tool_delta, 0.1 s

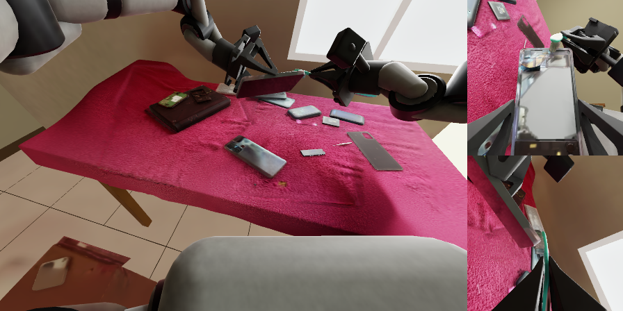R 193 144 408, -56 23 79, 41 -76 51, 6. L 78 159 404, 86 39 -32, 19 -83 -52, 72. Base. Camera 329, 0 72 70, 100 -1 0

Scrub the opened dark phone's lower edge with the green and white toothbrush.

R497497505500500500494 L500501500500500500483 B500500500
